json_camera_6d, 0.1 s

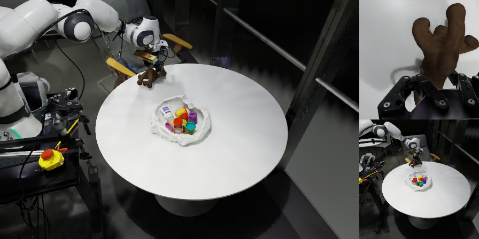R -156 -282 1492, -2 71 70, -85 -39 37, 47. Camera 901, 0 -71 -70
{"arm": {"position": [-0.156, -0.282, 1.492], "rotation": [-0.533, 0.585, -0.612, -0.846, -0.387, 0.367], "gripper": 0.047}}

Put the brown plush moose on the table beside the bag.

{"arm": {"position": [-0.146, -0.282, 1.490], "rotation": [-0.540, 0.591, -0.599, -0.842, -0.377, 0.387], "gripper": 0.007}}
